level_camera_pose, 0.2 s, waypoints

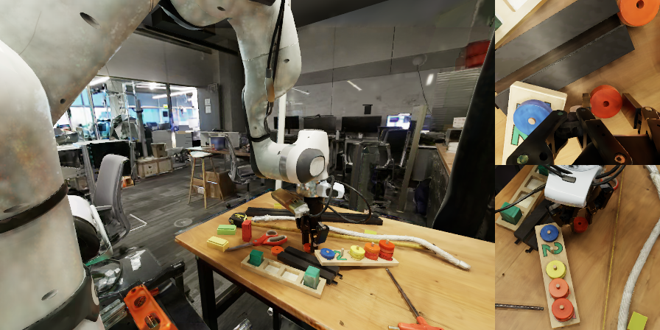R 178 380 588, 0 100 -1, -33 1 94, 35. Camera 398, -1 21 98, 100 3 0
R545595397500600499467501594035

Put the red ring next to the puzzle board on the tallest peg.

R548585395498600499469501595000
